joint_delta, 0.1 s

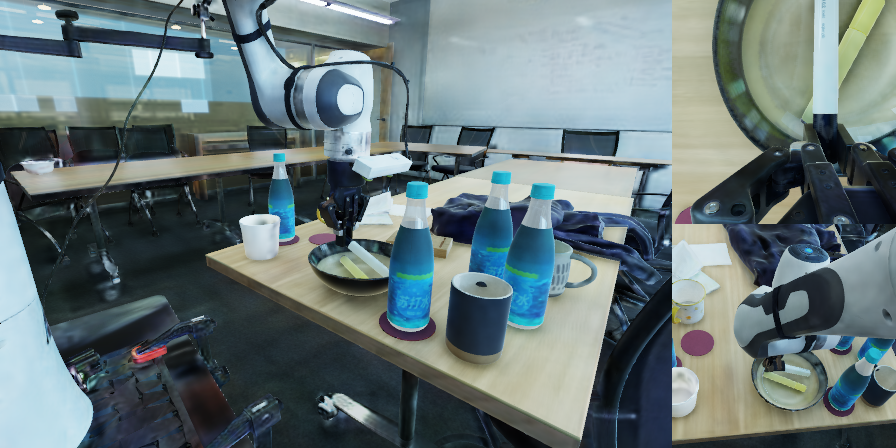R joints 3 21 10 -129 -4 149 -84, 527 137 80, 0 2 -100, -99 -17 0, 19. Camera 91 -380 325, 60 74 -30, 78 -62 0

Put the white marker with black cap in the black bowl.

R500500500500500500500514
